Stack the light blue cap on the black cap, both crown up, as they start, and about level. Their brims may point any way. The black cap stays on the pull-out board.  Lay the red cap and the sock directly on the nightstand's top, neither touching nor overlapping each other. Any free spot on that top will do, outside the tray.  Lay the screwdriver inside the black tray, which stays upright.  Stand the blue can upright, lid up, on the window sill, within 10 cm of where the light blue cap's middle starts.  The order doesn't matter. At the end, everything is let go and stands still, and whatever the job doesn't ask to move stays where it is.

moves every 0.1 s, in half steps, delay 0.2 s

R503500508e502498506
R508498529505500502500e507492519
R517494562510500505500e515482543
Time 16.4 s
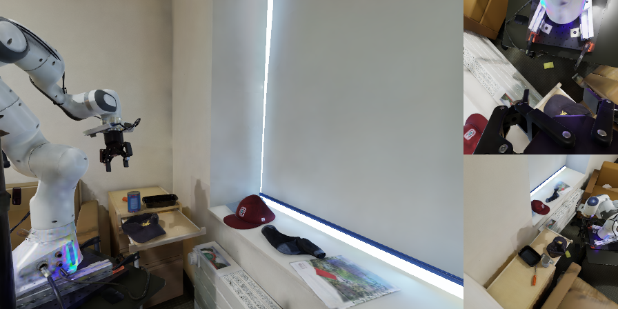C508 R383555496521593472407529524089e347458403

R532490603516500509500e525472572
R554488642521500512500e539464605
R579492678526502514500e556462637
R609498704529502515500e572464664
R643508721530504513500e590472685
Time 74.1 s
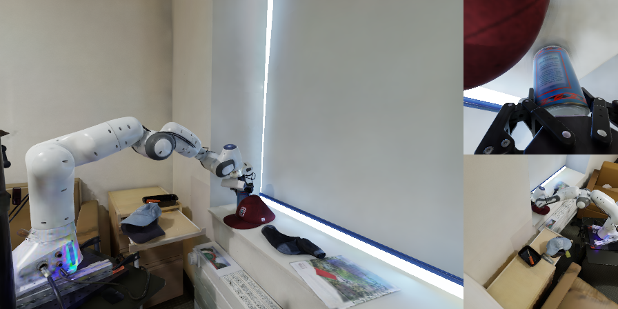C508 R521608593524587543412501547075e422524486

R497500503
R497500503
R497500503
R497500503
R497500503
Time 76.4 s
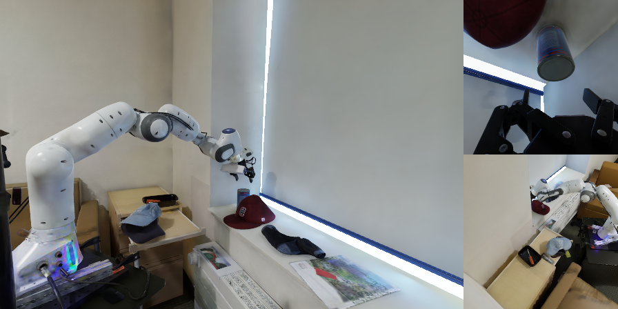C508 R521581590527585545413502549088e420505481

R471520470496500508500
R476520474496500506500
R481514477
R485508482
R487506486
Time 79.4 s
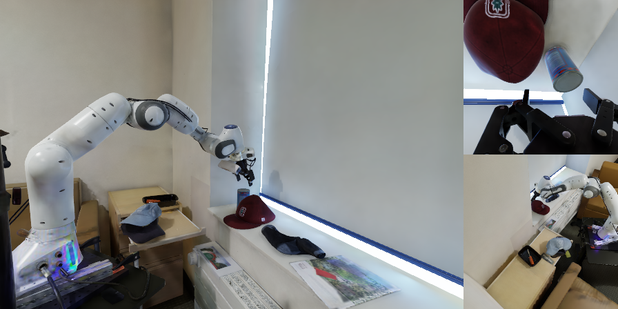C508 R522586573524591535438486577088e419496476

R539528417491572522500e516516492
R540528414491576522500e516516492
R539528410490580520500e516518492
R538526408491582518500e516518492
R539524406491584516500e516516492
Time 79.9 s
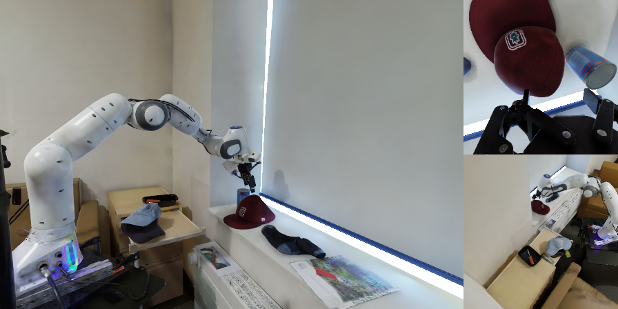C508 R528590558523595523477482596088e422497474

R538522402490584514500e516516490
R535520401489584512500e518518490
R535520401489584510500e516518490
R534518402487584506500e516518490
R532516402489582504500e516518492
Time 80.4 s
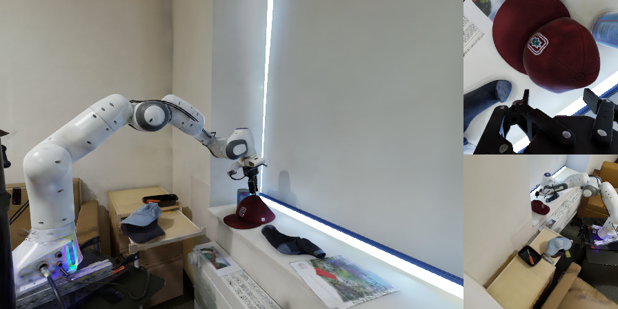C508 R534594541521597509527485595088e424498472

R530514405488580502500e514516493
R529512405487578500500e514516493
R527508408489574498500e514516493
R525506415488570496500e513516494
R522506418488566496500e513516494
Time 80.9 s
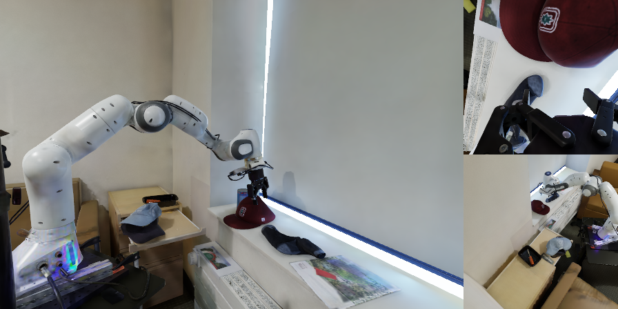C508 R539596525520598496567489573088e426499469

R519504426488560496500e511516494
R517502433490554495500e511516496
R515502440490548495500e509514497
R513502447490542495500e508514497
R510500456490534495500e508514499
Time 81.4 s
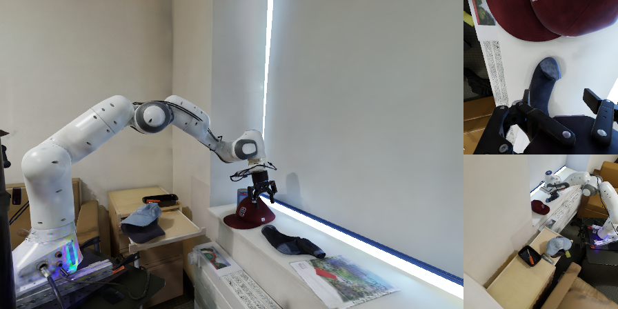C508 R542597513519597486587490548088e427500468

R510500467490526495500e506514500
R507500477490518497500e507514502
R507500483491512499500
R506500485493510498500
R506500485493510498500
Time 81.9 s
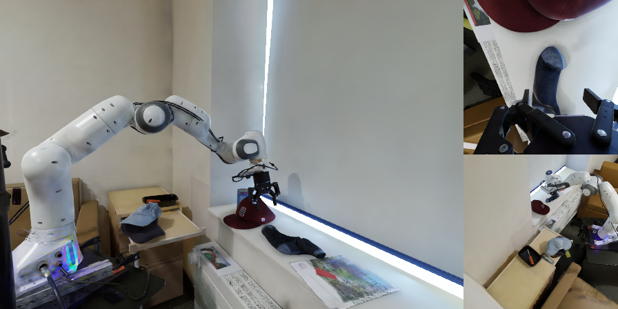C508 R543597509518597483592489538088e428500467

R506500485493510498500
R505500490496508499500
R504502494
hold
hold
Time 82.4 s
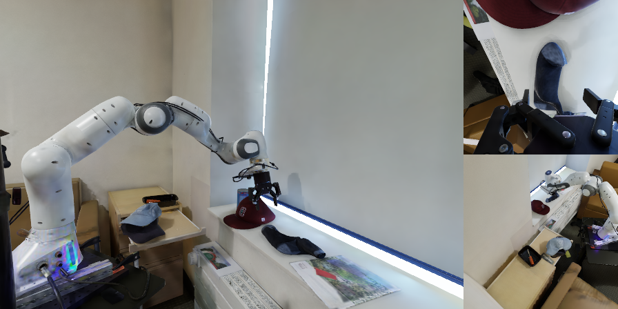C508 R543597507518596479593490535088e428501467

hold
R497498503
R497498503
R496498501
hold
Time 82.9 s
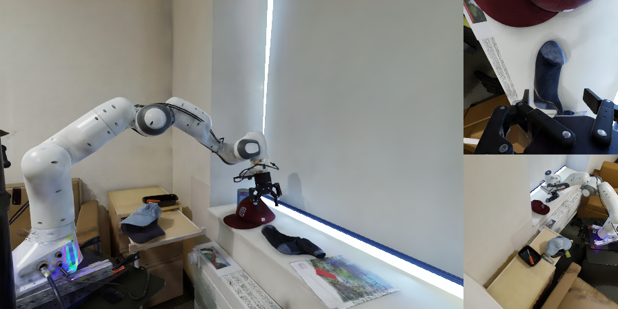C508 R544597507518596479593490534088e429502467

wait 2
R504528492
R510556486
R511564483
R518580483
R525582487
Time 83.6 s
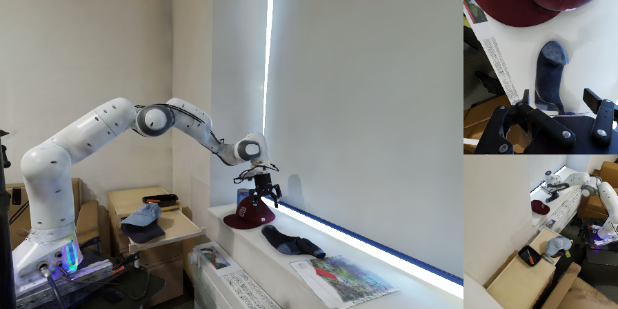C508 R543601505516596479594491533088e430504467

R528578490501496496500
R528564495501496496500
R527554497502496495500
R525544500502496495500
R524536502502496495500
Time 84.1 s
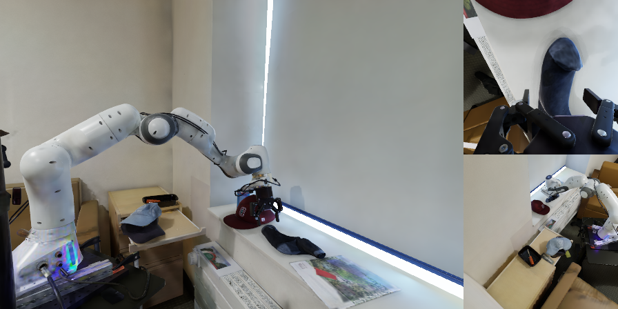C508 R545615502516596478594492533088e432510467

R522532503502496495500
R522528503502496495500
R520526504502496495500
R520524504502496495500
R520524504502496495500
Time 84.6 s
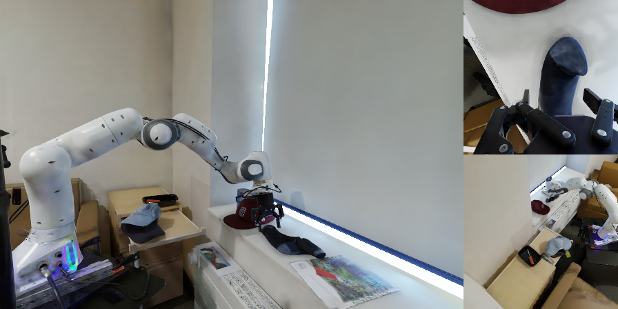C508 R546620501516596478594492533088e434515467

R518522502502496495500
R517518505502496495500
R515512506501496496500
R515508506501496496500
R515504506501496496500
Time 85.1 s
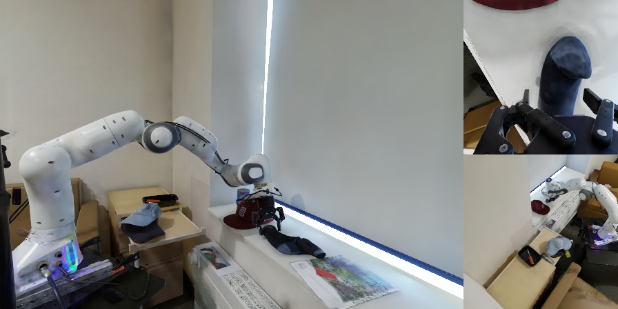C508 R547623500516596478594492533088e434517466

R513504506501496497500
R512504504
R510506503
R507506502
R506504500
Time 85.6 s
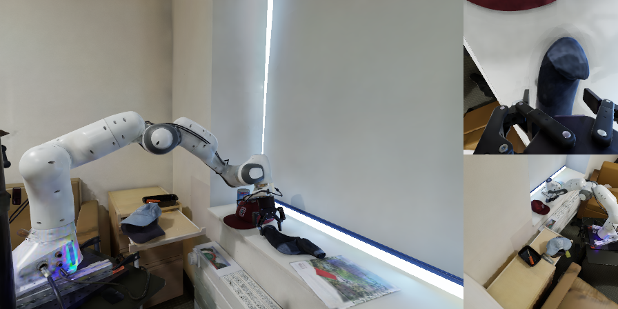C508 R548623501517596479594491533088e435518467

R504500499
hold
hold
hold
hold
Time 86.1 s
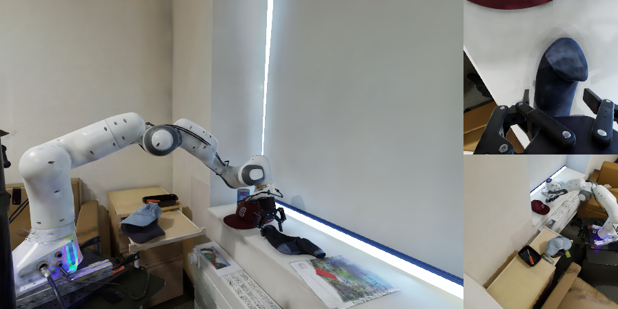C508 R549624501518596479593490535088e435519466

hold
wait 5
R496500501500500500460
R496500501500500500460
R496500501500500500460
R496500501500500500460
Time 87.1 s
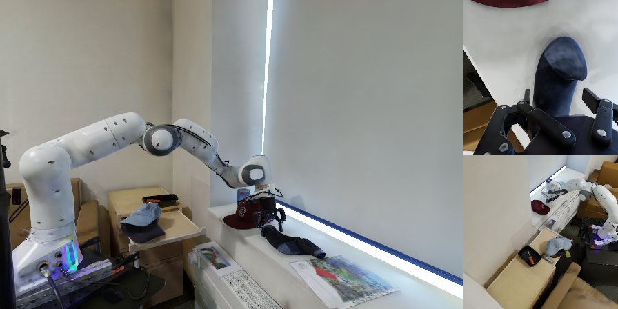C508 R549623501518596479593490535076e435519467

R497500499500500500460
R493506498501500502460
R494506496501500502460
R495506498501500502460
R495470498501500502460
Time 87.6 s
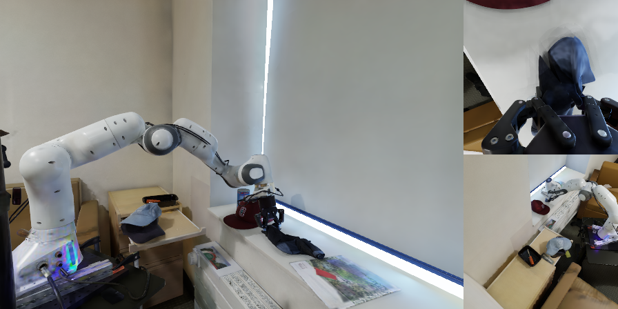C508 R549623501519596479593489535055e435518467

R495434498
R492392494
R487358492
R464344476
R443346463
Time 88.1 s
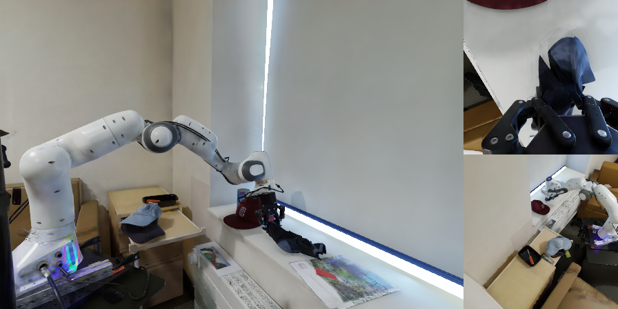C508 R551614502520596480593488535054e433512466

R421356449
R408366441498500505490
R402374437496500506490
R402380439
R425412454
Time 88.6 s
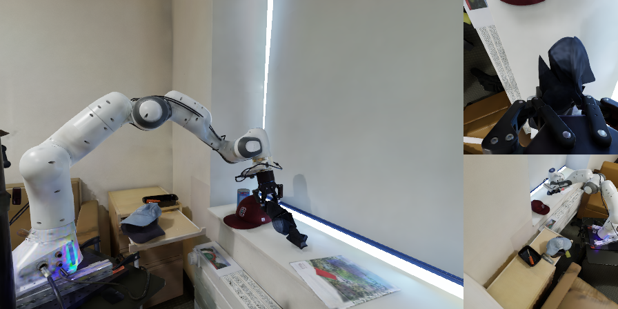C508 R543589496519596481593488534054e426493462

R446444468
R466472480
R481488488
R491492493
R498488494
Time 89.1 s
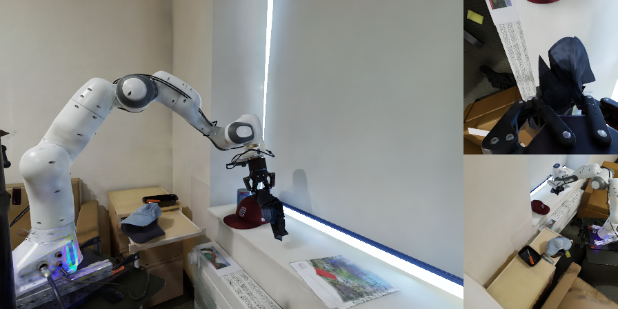C508 R534580491517597481593490534054e418480458

R503484497
R503486497
R501490497
hold
hold
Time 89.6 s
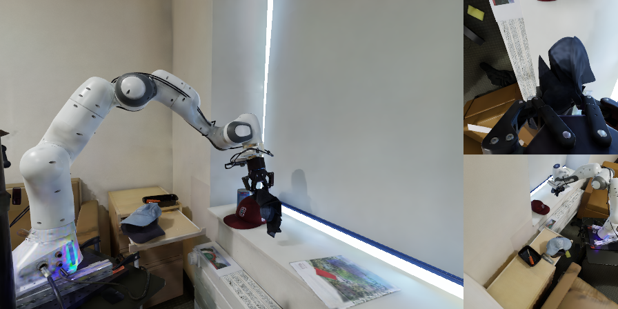C508 R534578490519596479593490536054e417479458

hold
hold
hold
hold
hold
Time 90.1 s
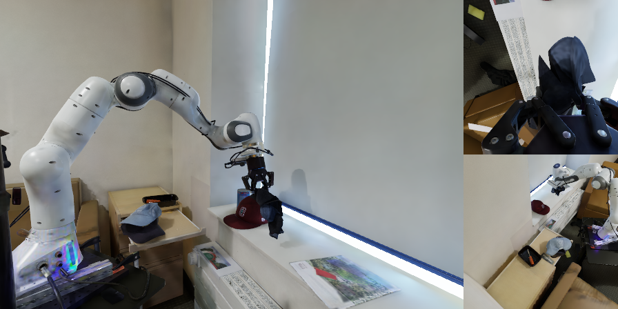C508 R534578490518596479593490536054e417478458

hold
hold
hold
hold
hold
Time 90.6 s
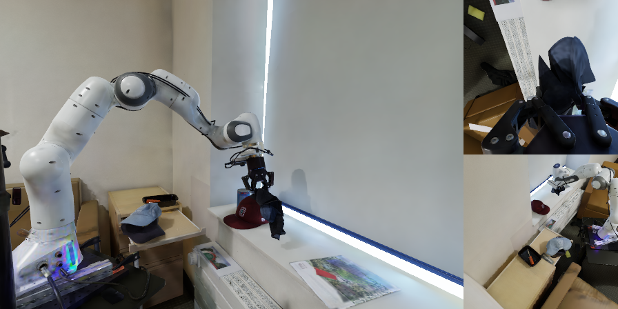C508 R534578490518596479593490535054e417478458

hold
hold
hold
hold
hold
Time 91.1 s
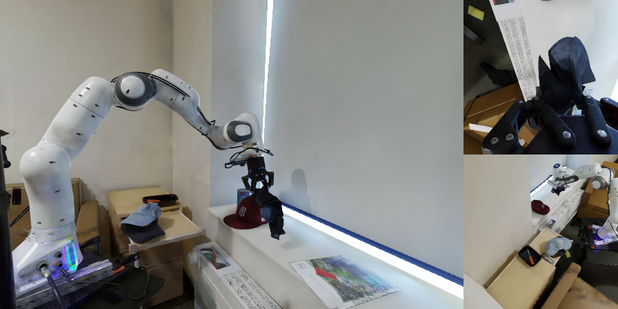C508 R534578490518596479593490535054e417478458

hold
hold
hold
R495498510502496499490e496498501
R479488537502486499490e484484501
R450472575504470499490e461466503
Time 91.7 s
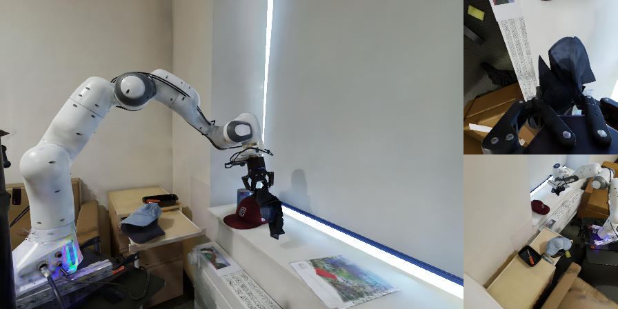C508 R534578490518596479593490535054e416478458

R412452617505448496490e432444500
R367432652507428495490e399420491
R320416671506410494490e371402477
R274408674506396492490e348392458
R322432610504422492490e379416455
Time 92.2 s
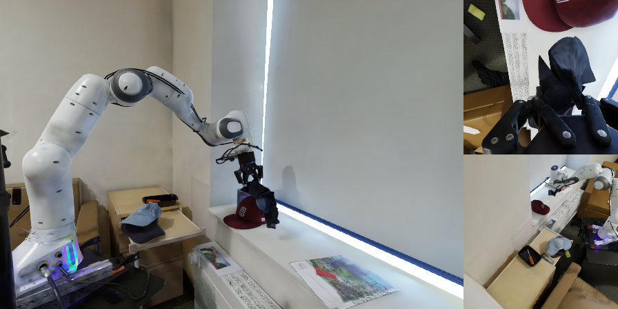C508 R520572513525596487579488560054e407472459

R298434596503416490490e368418438
R273440585502404487490e360424421
R230440589502386480490e345428401
R284456556501414485490e377446414
R267458536500410483490e375454395
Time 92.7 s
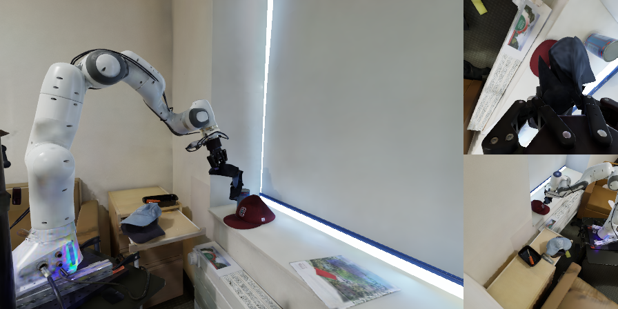C508 R482560541533594505533484593054e386460453

R267464513499404479490e378464379
R251470504499396473490e373474366
R247478486498396469490e376486357
R270486466500404468490e388496355
R313492450500418470490e408506365
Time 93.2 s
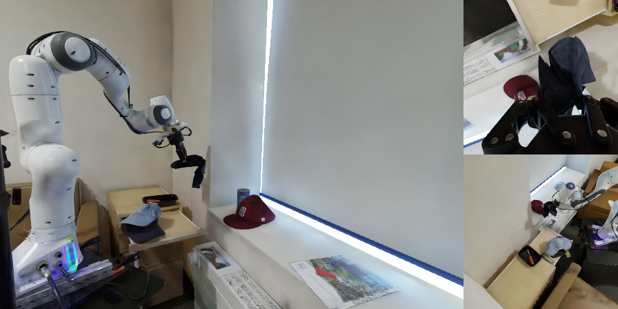C508 R435554552535591524473485595054e366453438

R366494449502434476490e430512384
R417494457502454482490e451512413
R460490471504472488490e470510445
R487488486504484492490
R499488496504490494490
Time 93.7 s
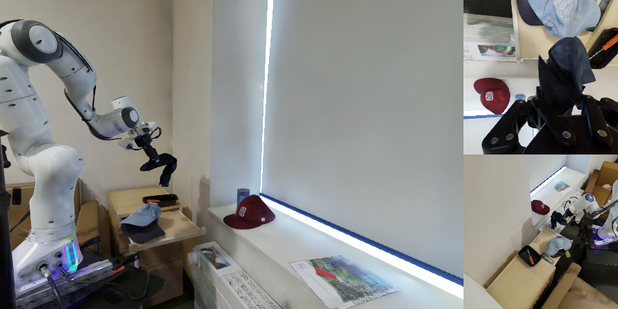C508 R408555545535587536439492579054e354453421

R503490501503492497490
R503490503503492497490
R503492503503492497490
R503492501504494499490
R504494499
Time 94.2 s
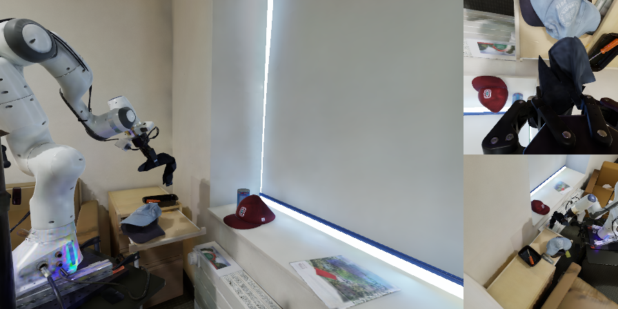C508 R407554545535586537436493577054e353453419

R506496498
R506498498
hold
hold
hold
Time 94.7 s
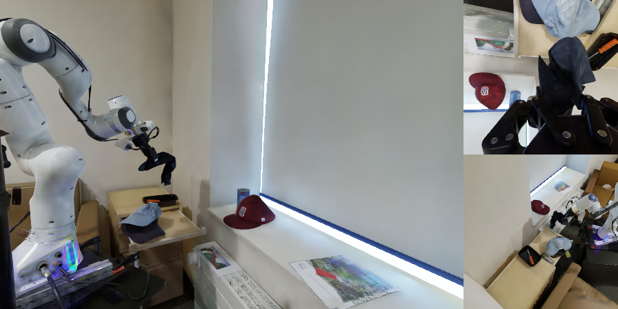C508 R408554545535585539435493575054e353454418

hold
R498500505e501500504
R496494520500496500490e507498514
R492488545500492500490e517494530
R489482578503488501490e531490553
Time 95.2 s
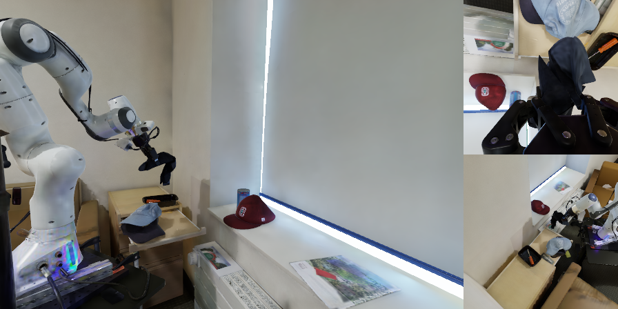C508 R408553545535585539435492575054e353453419

R484478613503484503490e545488580
R479480647501478504490e559488609
R478486673500474506490e570492634
R475494697500472506490e576502658
R472504717502470506490e578514676
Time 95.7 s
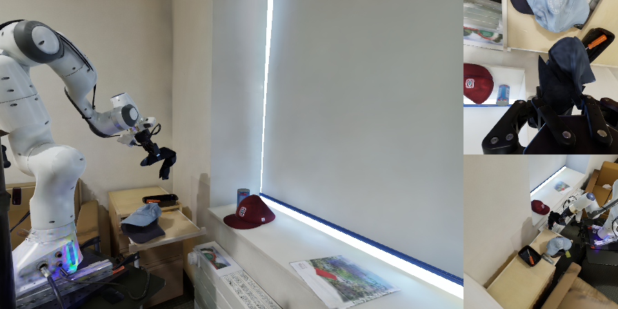C508 R405547559531584545427490568054e357453427

R468516731503468503490e575528692
R463530741503466503490e568548703
R457546748503466501490e558568711
R449560750504464499490e549588714
R462554689502474499490e534576664
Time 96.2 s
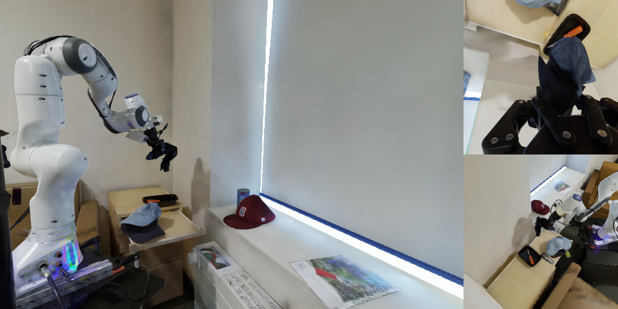C508 R399546594519582553415487551054e367456452

R455566687503476497490e522592662
R447576688505474496490e513608659
R430590700506470494490e503630666
R414610703508468493490e491654668
R407626695509466490490e482672663
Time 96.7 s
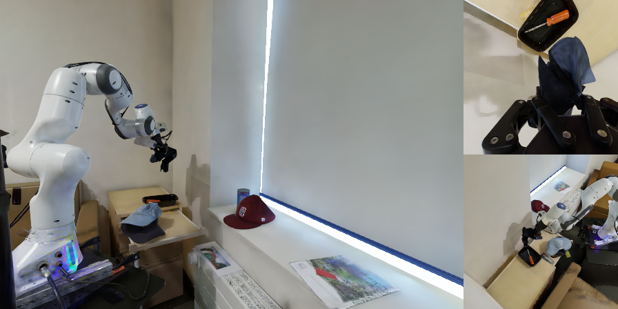C508 R391556625511581558407487535054e372470479

R402636680509468489490e473684647
R401638661511468488490e466690628
R401634640511470488490e462692609
R402628621511472488490e459688588
R404620601511474488490e458680569
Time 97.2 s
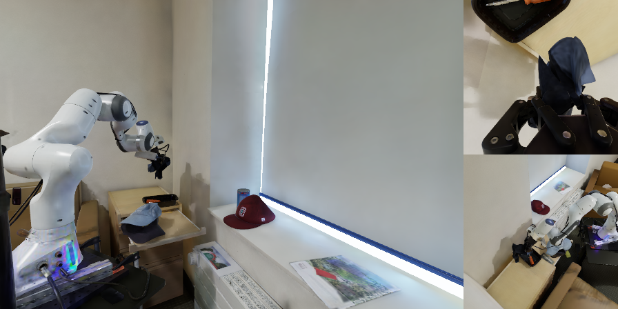C508 R374577652503578563401492515054e369494500

R410610582511478488490e459668552
R417596567509480490490e461652539
R429582550509484490490e465634527
R442564539508486493490e472612518
R455546530506490494490e479586512
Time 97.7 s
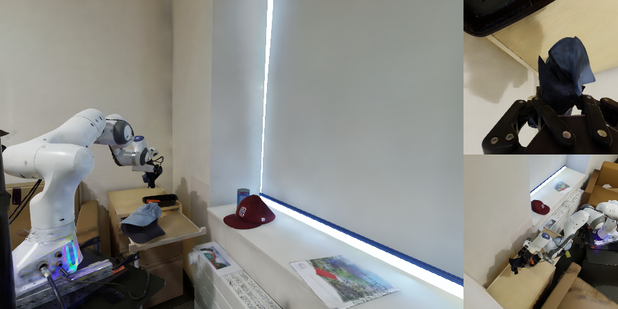C508 R359596663498575566400498500054e363516510

R471530521503494497490e486562507
R480520515
R484516510
R486516507
R484518503
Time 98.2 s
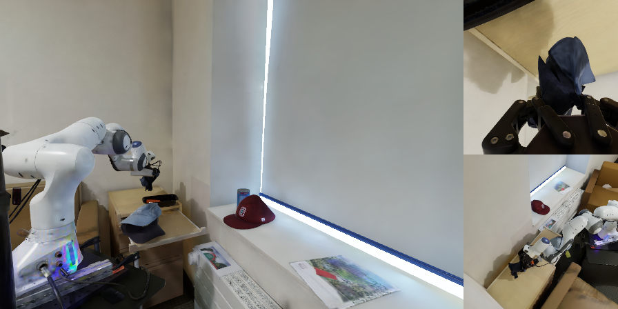C508 R356599666497573568400500496054e361525511

R484522501
R484522501
R487516500
R494508500
hold
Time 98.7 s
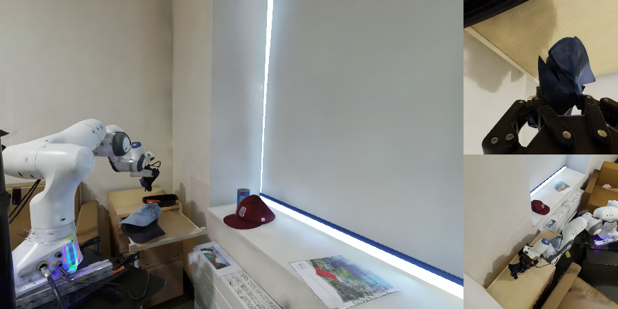C508 R354602667497573568400500495054e360528511

R504496501
R506496500
R504498499
hold
hold
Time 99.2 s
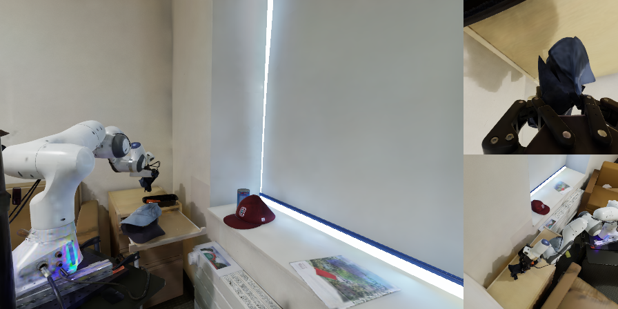C508 R354601667497573568400501495054e360529512

hold
hold
hold
hold
hold
hold
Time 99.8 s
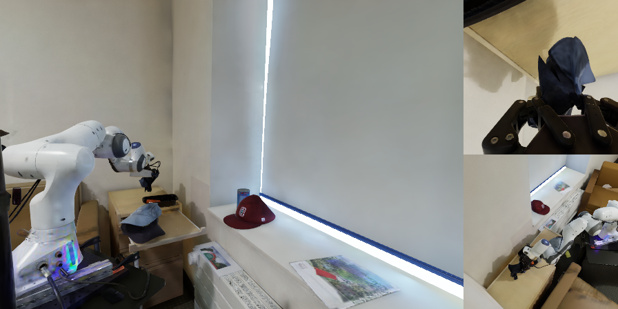C508 R354602667497573568400500496054e360530512

R499530490
R499560485
R500554487
R498562488
R499560492506500500490
R498564488
R499566485
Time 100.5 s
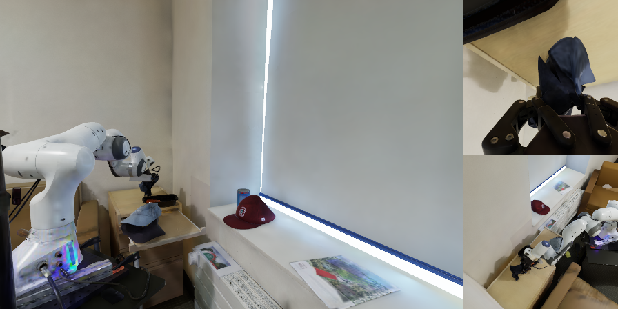C508 R354610665497574568400500496054e360532512

R500570483
R502570482
R502570482
R504570482
R504572480
